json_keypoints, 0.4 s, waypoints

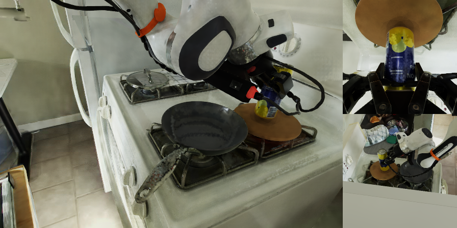R 728 -142 139, 71 -14 -69, 17 98 -3, 57. Camera 226 -367 353, 51 67 -53, 81 -59 3
{"arm": {"points": [642.7, -125.1, 221.5, 721.5, -180.2, 139.9, 734.7, -104.1, 137.8]}}

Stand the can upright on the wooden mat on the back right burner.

{"arm": {"points": [650.8, -131.7, 222.8, 736.2, -168.7, 144.8, 743.5, -132.2, 144.4]}}
